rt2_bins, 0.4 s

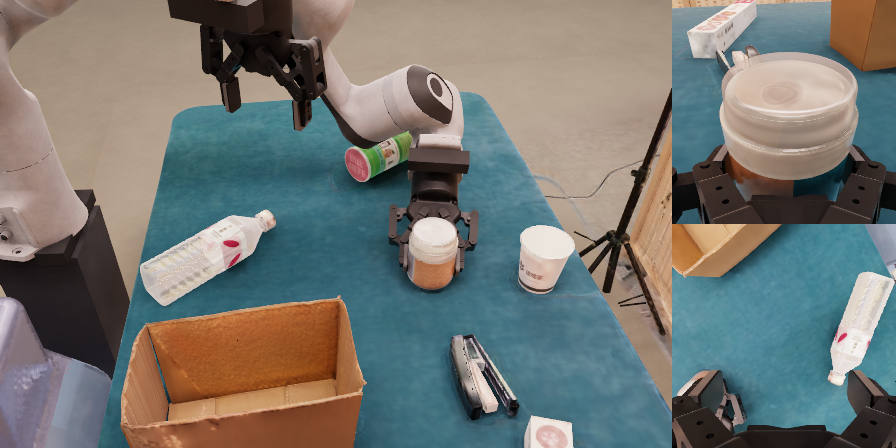R 406 65 315, 1 0 -100, -87 50 0, 85. L 628 104 34, -15 -92 -38, -99 16 0, 66. Camera 466 -561 660, 2 77 -63, 100 -4 -1

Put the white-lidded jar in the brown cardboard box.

0 128 128 128 128 128 128 0 92 145 176 128 128 119 176
